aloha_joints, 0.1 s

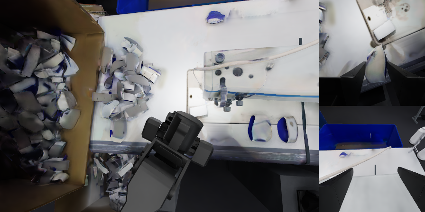R joints 0 72 82 -49 -1 1, 357 -230 311, 78 1 -63, 0 -100 -2, 86. L joints -29 57 36 -49 -5 -4, 189 142 72, 34 -9 -94, -39 -92 -5, 39. Camera 188 111 588, 16 19 -97, 3 -98 -18
[-0.504, 0.999, 0.626, -0.850, -0.080, -0.075, 0.45, -0.003, 1.260, 1.429, -0.848, -0.010, 0.010, 1.00]

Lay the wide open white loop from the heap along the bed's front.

[-0.828, 1.096, 0.650, -0.812, -0.211, -0.585, 0.42, -0.003, 1.260, 1.429, -0.848, -0.010, 0.010, 1.00]
